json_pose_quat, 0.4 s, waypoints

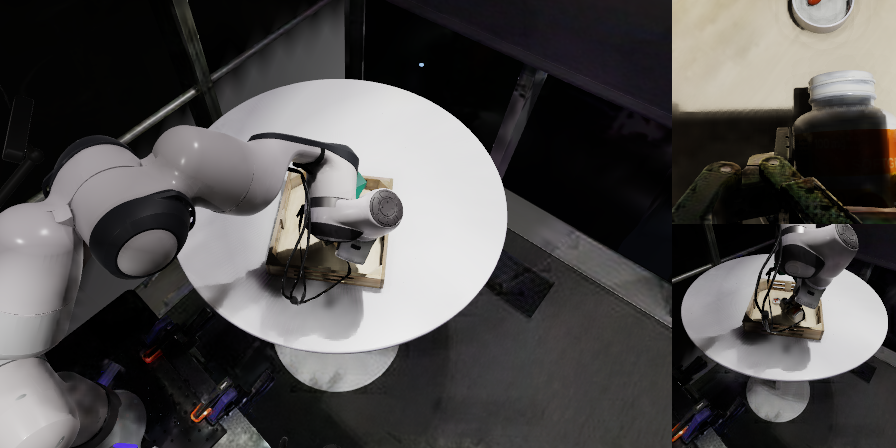R 653 -35 33, 13 44 -89, 96 -29 0, 62. Camera 198 -454 1017, 40 38 -84, 69 -72 0
{"arm": {"position": [0.653, -0.035, 0.033], "rotation": [0.142, -0.779, -0.580, -0.191], "gripper": 0.062}}

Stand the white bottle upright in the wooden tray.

{"arm": {"position": [0.649, -0.042, 0.031], "rotation": [0.109, -0.785, -0.594, -0.142], "gripper": 0.075}}
